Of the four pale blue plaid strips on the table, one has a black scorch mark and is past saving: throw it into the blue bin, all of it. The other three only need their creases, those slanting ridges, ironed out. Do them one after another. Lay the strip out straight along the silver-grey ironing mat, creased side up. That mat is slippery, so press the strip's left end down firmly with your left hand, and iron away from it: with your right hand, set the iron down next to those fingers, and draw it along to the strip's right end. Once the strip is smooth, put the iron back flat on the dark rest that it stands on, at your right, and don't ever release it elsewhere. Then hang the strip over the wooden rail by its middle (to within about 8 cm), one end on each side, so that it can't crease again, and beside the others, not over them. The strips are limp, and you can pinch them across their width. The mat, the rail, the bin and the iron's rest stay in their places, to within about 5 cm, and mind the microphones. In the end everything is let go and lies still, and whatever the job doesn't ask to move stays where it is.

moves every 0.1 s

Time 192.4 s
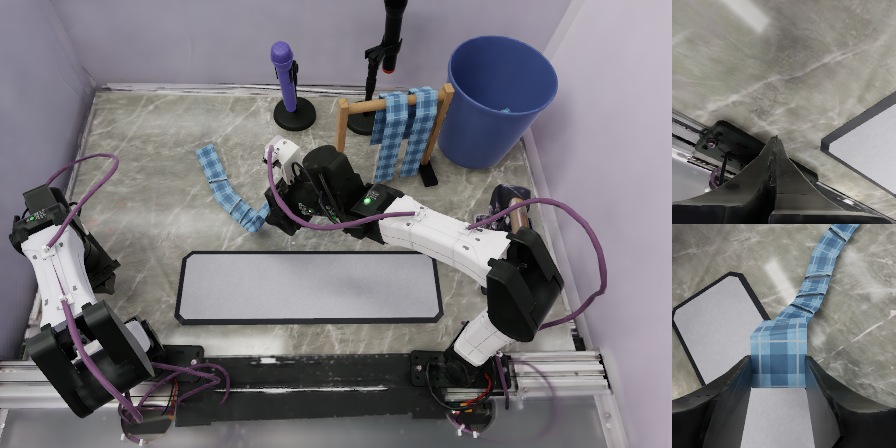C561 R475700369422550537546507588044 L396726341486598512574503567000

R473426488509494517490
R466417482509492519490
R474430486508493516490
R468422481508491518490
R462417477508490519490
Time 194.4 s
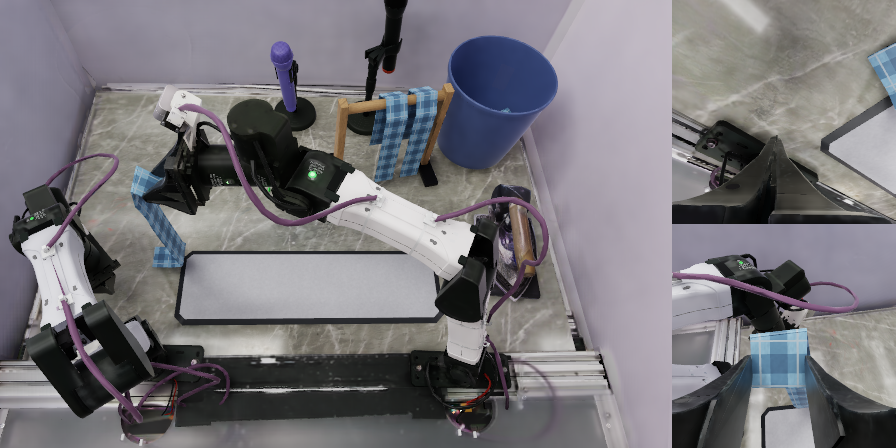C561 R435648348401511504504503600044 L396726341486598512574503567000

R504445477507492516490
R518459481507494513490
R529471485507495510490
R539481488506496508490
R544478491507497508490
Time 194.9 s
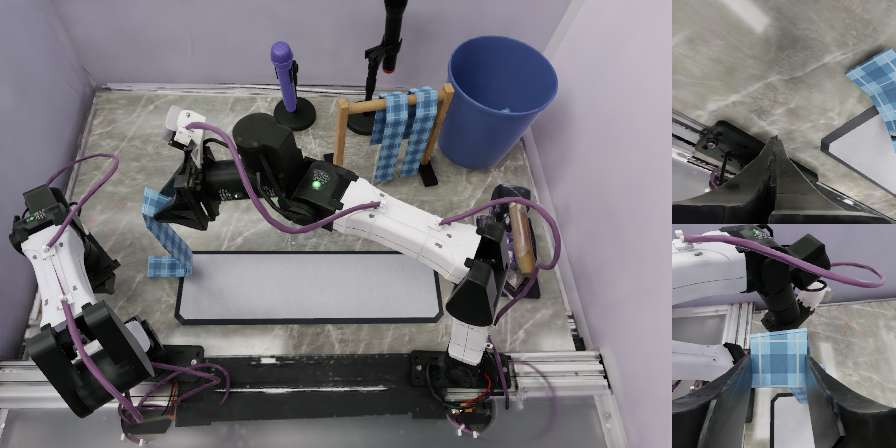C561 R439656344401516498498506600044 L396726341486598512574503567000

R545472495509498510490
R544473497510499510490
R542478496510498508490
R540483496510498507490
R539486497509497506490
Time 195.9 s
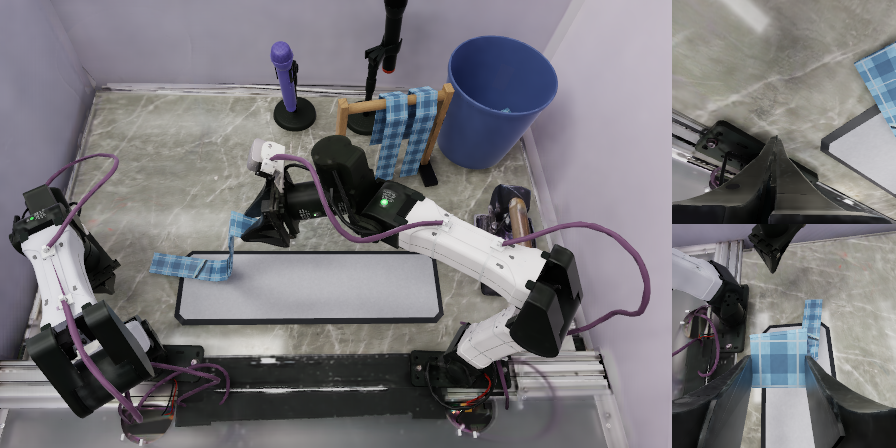C561 R468674345404528498499505600044 L396726341486598512574503567000

R537500496508497502490
R536501497508496501490
R535504497508496501490
R535506497508496500490
R535508496508496500490
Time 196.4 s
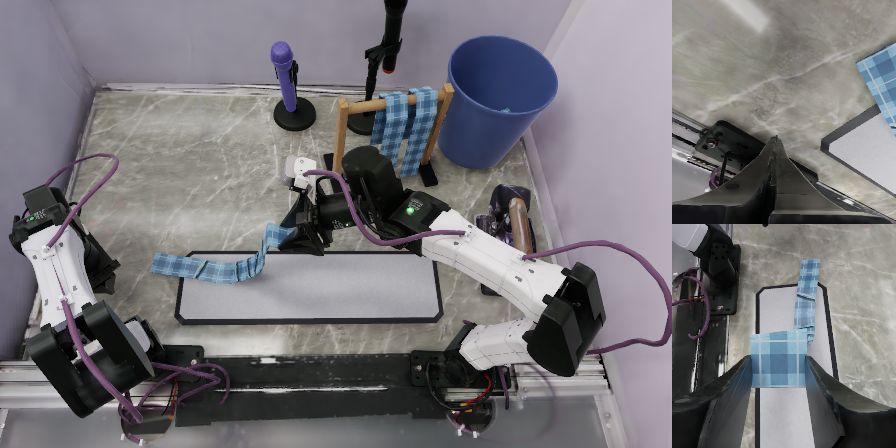C561 R482685346407536498500505600044 L396726341486598512574503567000

R534508496508496500490
R534509496508495500490
R533509497508495500490
R532510498507495499490
R532512497507495499490
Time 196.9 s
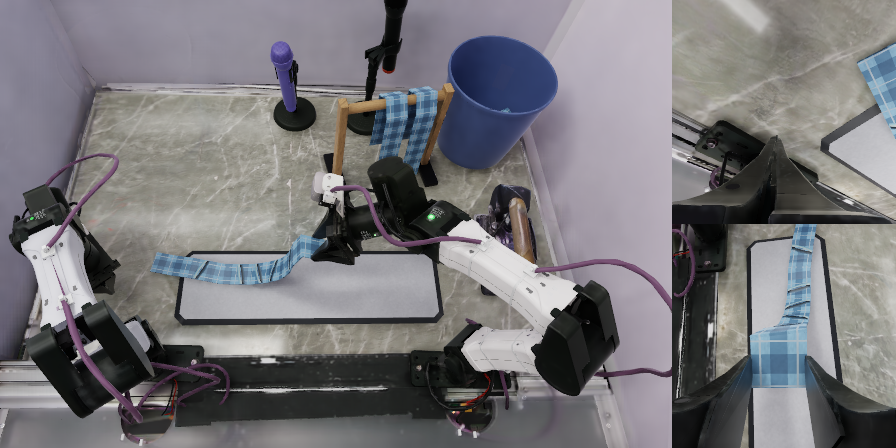C561 R496697347410544499501504600044 L396726341486598512574503567000

R532513497507495499490
R532515496507494498490
R531514497508494498490
R531515497508494498490
R531516497507494498490
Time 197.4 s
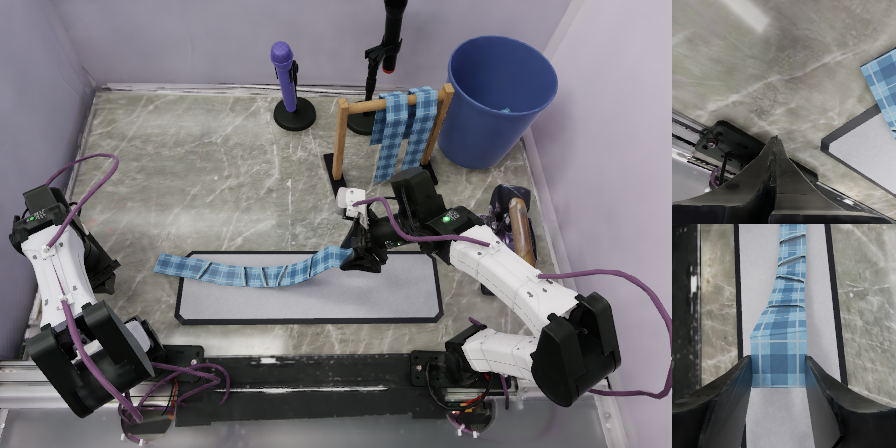C561 R510709348415552499501504600044 L396726341486598512574503567000

R531517497507494498490
R530517498507493498490
R529518498507493498490
R529519498506493498490
R529522498505493498490
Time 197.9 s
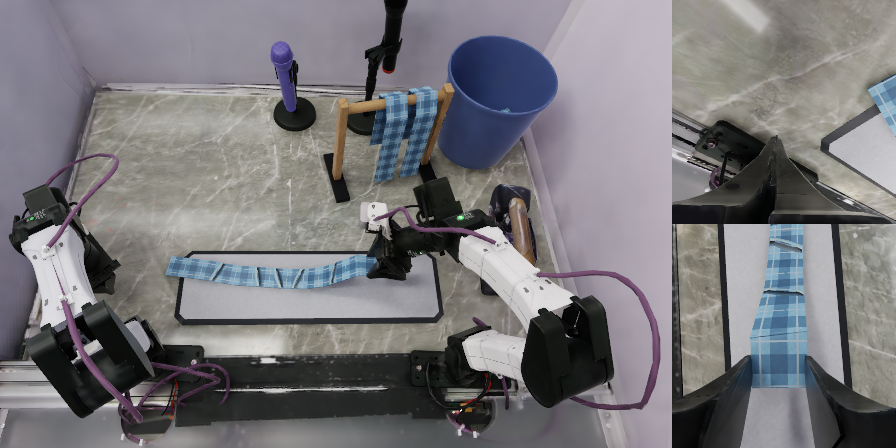C561 R523720348420559499501503600044 L396726341486598512574503567000

R529524499505494497490
R528524499505494497490
R528523500506494497490
R527522501506494497490
R519515502506494498490
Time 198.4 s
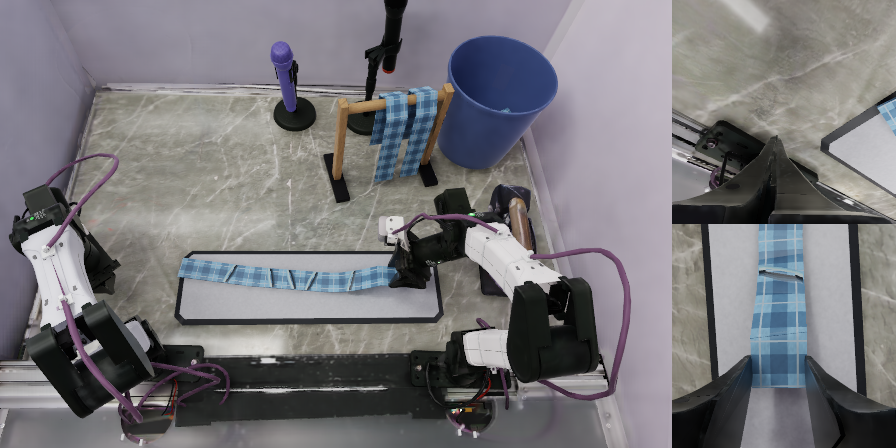C561 R536732348423564497500504600044 L396726341486598512574503567000

R517513502506494497490
R515510503506495497490
R516511503505496497490
R515510503505497497490
R510506502505497498490
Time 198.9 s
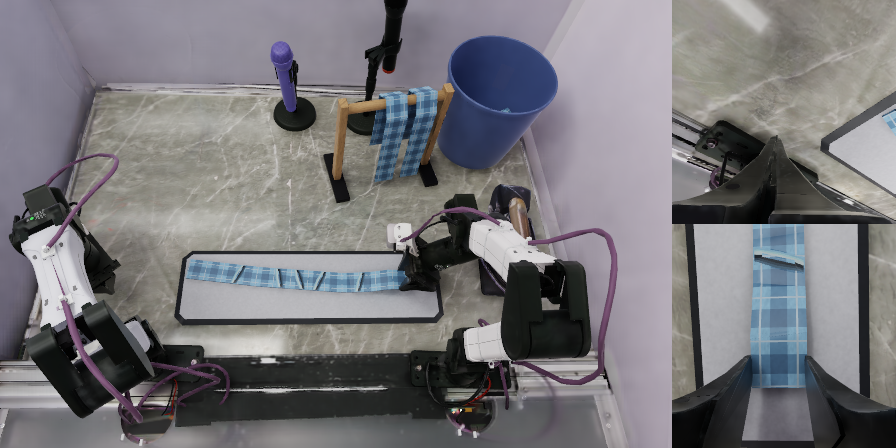C561 R542738348426567496497502600044 L396726341486598512574503567000

R508504502504497498490
R507502502504498498490
R508503502503498498490
R508503502503498498490
R507503502503498498490
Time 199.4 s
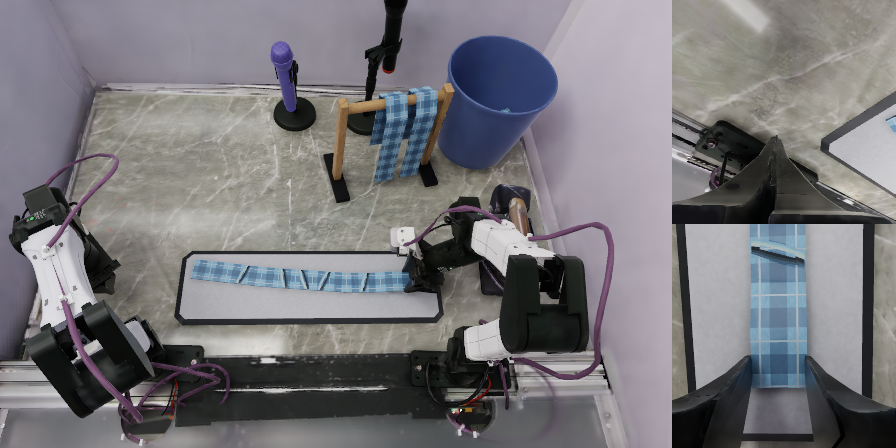C561 R544741349427569496496501600044 L396726341486598512574503567000

R507503502503498498490
R505501502503499499490
R503499502503499500490
R501497502
R500496503503499500490
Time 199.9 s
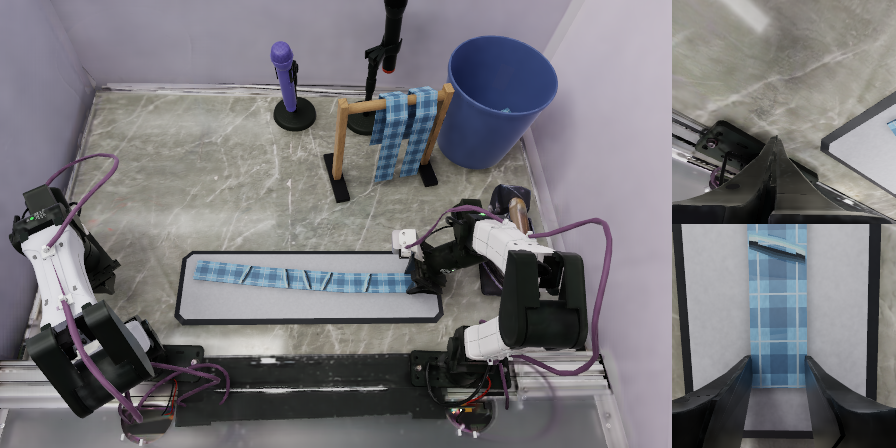C561 R546742348428569496496501600044 L396726341486598512574503567000

R500496503
R500496503
R500496503
R500496502
R500496502
R500496502
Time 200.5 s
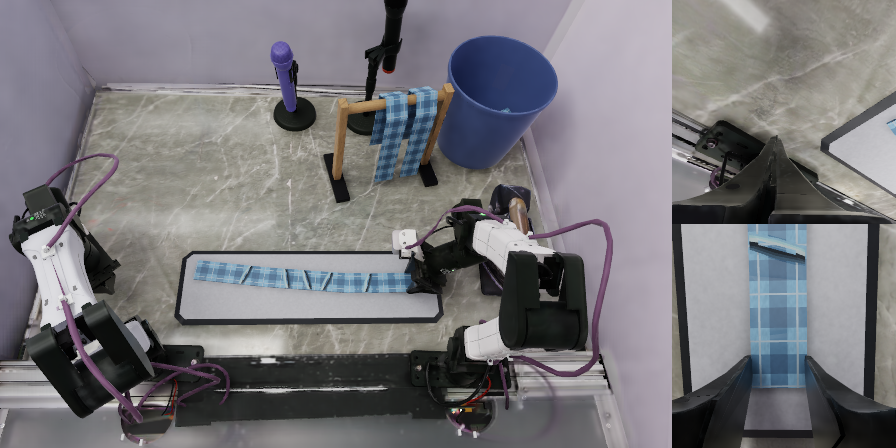C561 R546742349428570497495499600044 L396726341486598512574503567000

R500497502
hold
hold
hold
R500499501500500500533
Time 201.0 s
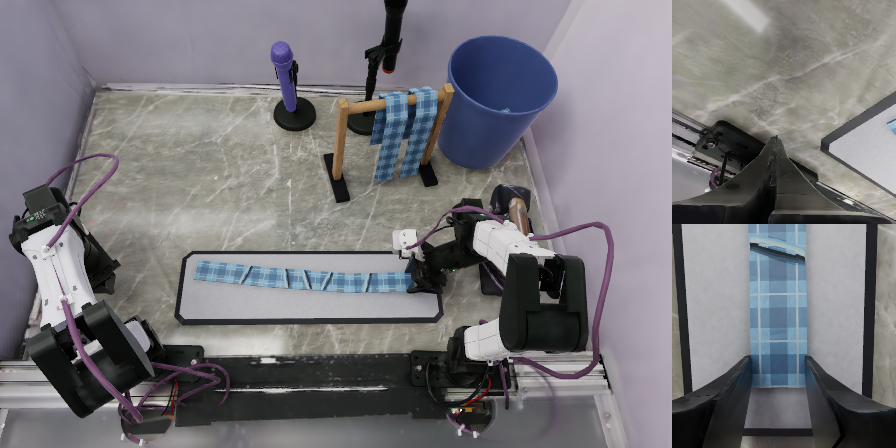C561 R546741348428570497495499600045 L396726341486598512574503567000

R500499501500500500533
R500499502500500500528
R500499502
R500499502
R500499502
R500499502
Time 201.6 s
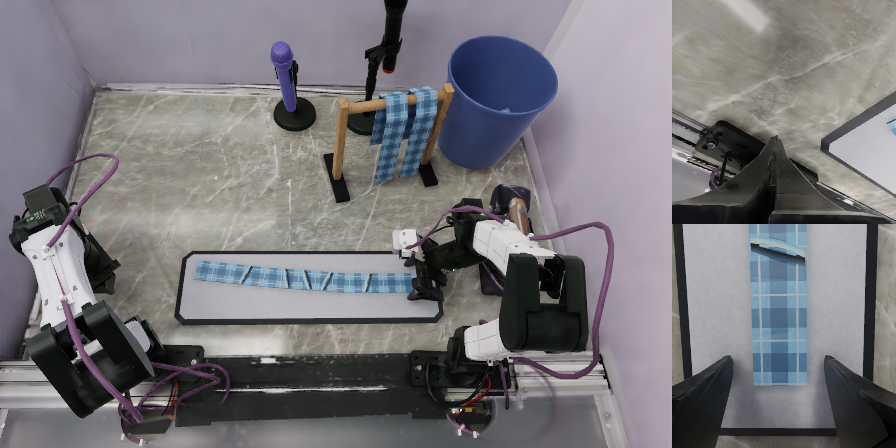C561 R546741349428570497495499600076 L396726341486598512574503567000

R502492503500503499500 L504501502
R504485503499506499500 L509502504
R508472504498512498500 L517504508
R510461504496517497500 L524506511
R510462501495518497500 L523508510
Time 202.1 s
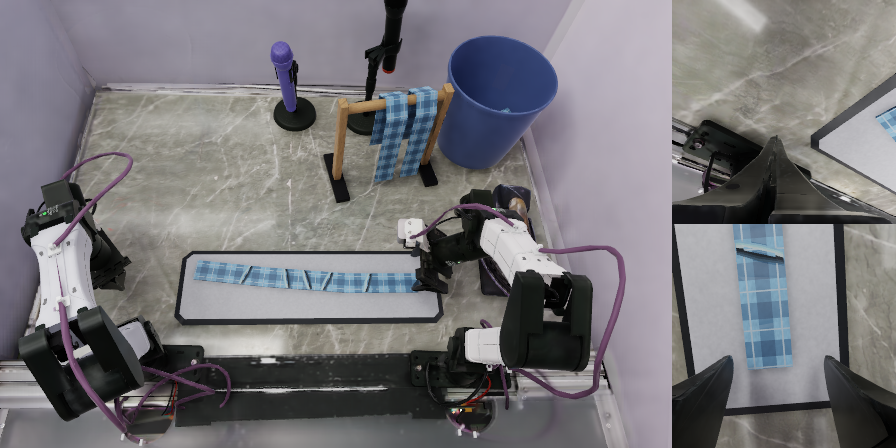C561 R548732352430571506503495600076 L401727344488598513577502563000

R511461499492519498500 L522508510499496501500
R513463497490521498500 L521509511500494502500
R513466497489520498500 L520509511500494502500
R517466500490521497500 L522510512500494502500
R521467501490523497500 L523510514500494502500
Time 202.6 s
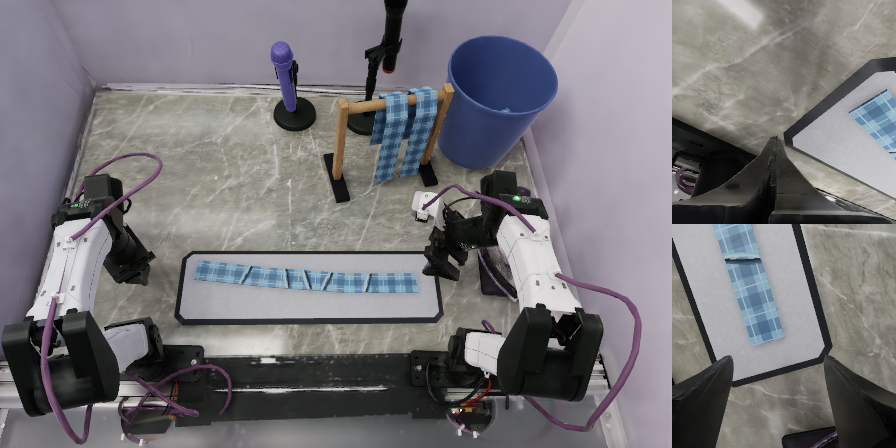C561 R553717354435574517525499597076 L411729348488599512578502563000

R520474501491520498500 L519509513500494502500
R523478503491522498500 L522509514501494502500
R525481504491524497500 L524509516501493502500
R531484508491527496500 L530510519501495502500
R534486512492528496500 L532511521502495502500
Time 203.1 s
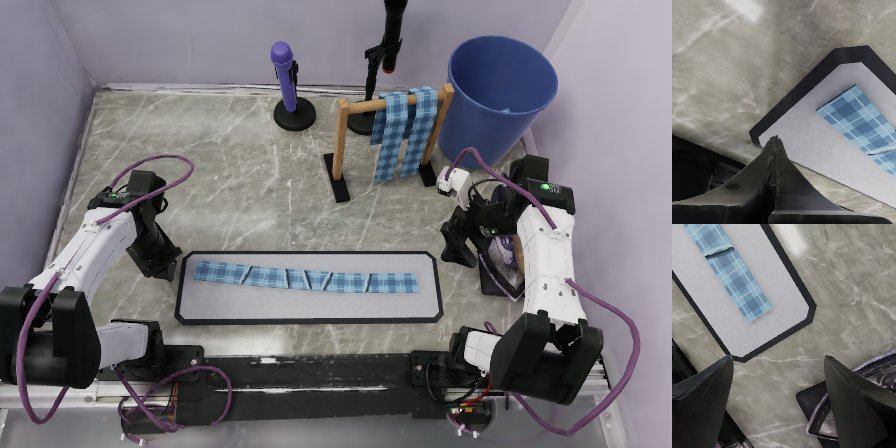C561 R563707357444578529550504587076 L422734351488599508578504562000

R535492513492529496500 L532508524503494502500
R536497514491529497500 L532505528505493502500
R537500515492529496500 L529503528506493502500
R539501518493529496500 L526502526506494502500
R540501520494529495500 L515500519505494502500
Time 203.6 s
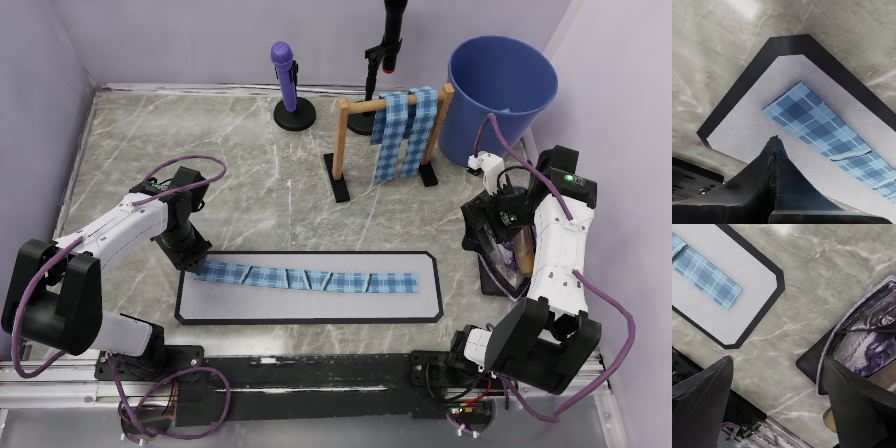C561 R576705361458583537575509565076 L434738356487599508577505564000

R541500523496530495500 L507498515505495502500
R542499524497530494500 L501497511504496502500
R543499524497530494500 L499496509504497502500
R544499525497530493500 L499496508503498502500
R543499524498529493500 L499496508503498502500
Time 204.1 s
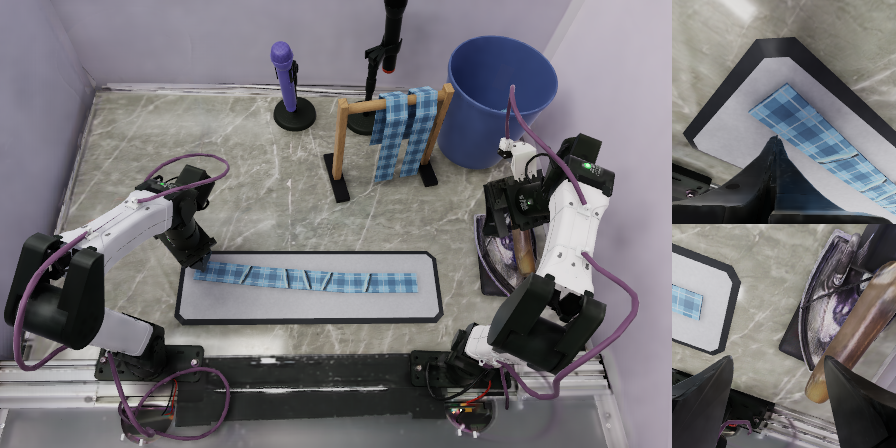C561 R590705366476588540592508537076 L435737358486599509575504566000

R534500520499523494500 L499497507503499502500
R530499518500521495500 L499498504
R528499517500519495500
R527498518501518495500
R525499517501516495500
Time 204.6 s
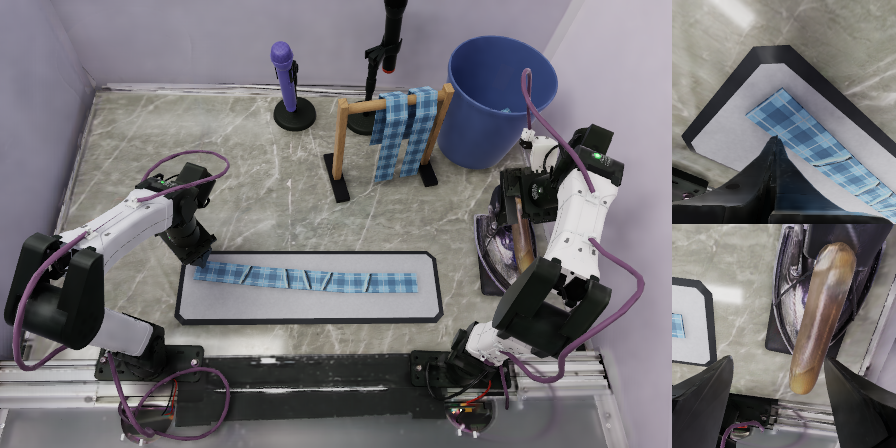C561 R599705369488591540598505517076 L435737360485598511574504567000

R520499515502513496500
R518499514502511496500
R518499514502511497500
R518499514502511497500
R519499514502511496500
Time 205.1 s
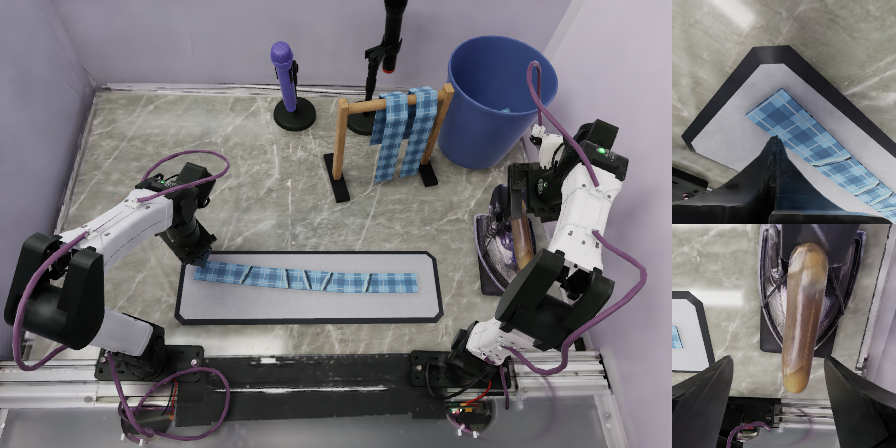C561 R602705371494592539600504507076 L435737360485598511574504567000

R518500514502510496500
R515499513503508496500
R513499512503507497500
R511499511504505497500
R510499511504504497500
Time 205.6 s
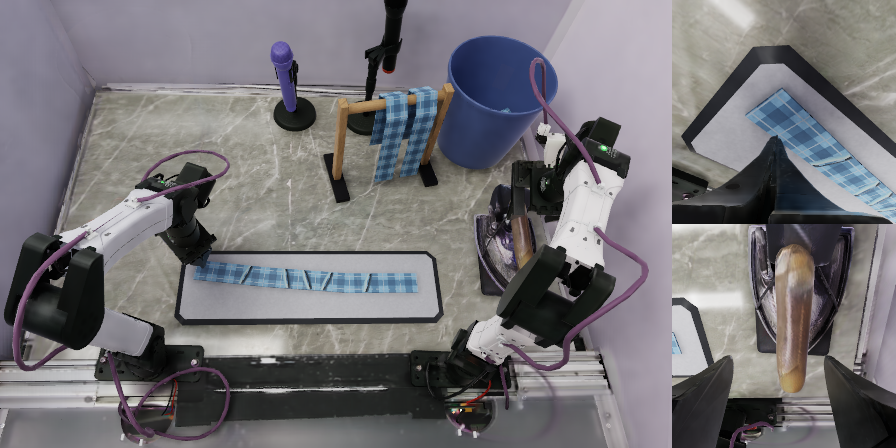C561 R604705371497592538600502502076 L435737360485598511574504567000

R509500511504504497500
R509500511504504498500
R508500510503503498500
R506501507502502499500
R503500504
